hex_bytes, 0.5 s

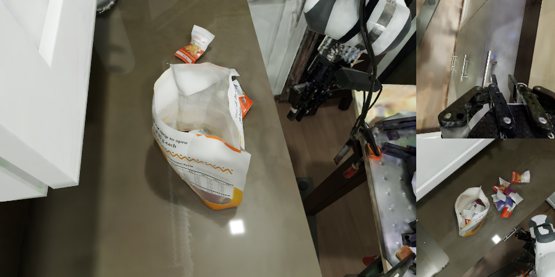R 231 641 395, -34 86 -38, -85 -46 -27, 24. Camera 630, 0 89 45, 100 0 0

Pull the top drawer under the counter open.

7917379737C87FA8FAB9F
